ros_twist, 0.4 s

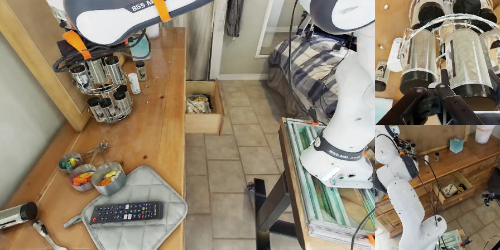R 797 38 240, 34 -36 -87, 72 69 -1, 44. Camera 384 500 485, 18 -70 -69, -97 -23 -2

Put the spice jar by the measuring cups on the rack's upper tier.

twist: {linear: {x: 0.000, y: 0.000, z: -0.001}, angular: {x: 0.00, y: 0.00, z: 0.00}}
gripper: {position: 0.003}
